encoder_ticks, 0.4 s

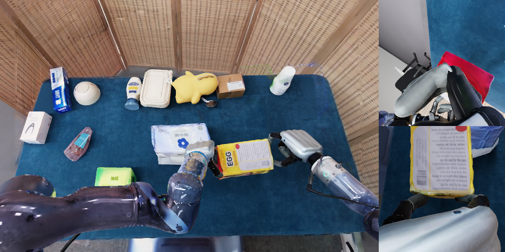R joints 18 -46 46 -109 -41 10 -21, 403 -286 207, -11 50 -86, 99 11 -6, 43, tips 1 91 123, -5 128 145, -20 74 102, -28 70 78, -43 71 65. L joints -114 -72 -26 -87 -83 53 65, 353 -106 222, -33 -69 -64, 84 8 -53, 43, tips 3 89 124, 19 131 143, 28 80 100, 37 74 77, 49 74 66. Camera 229 -12 854, 39 -1 -92, 0 -100 1
2253,1522,2570,810,1579,2163,1804,43,1,91,123,-5,128,145,-20,74,102,-28,70,78,-43,71,65,757,1231,1756,1055,1104,2647,2790,43,3,89,124,19,131,143,28,80,100,37,74,77,49,74,66

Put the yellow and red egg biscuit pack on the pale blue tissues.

2601,1522,2322,760,1848,2366,1737,42,1,91,124,-5,128,145,-20,74,102,-28,70,78,-43,71,65,910,1331,1760,1008,1110,2539,2923,42,3,89,124,19,131,143,28,80,100,37,74,77,49,74,66
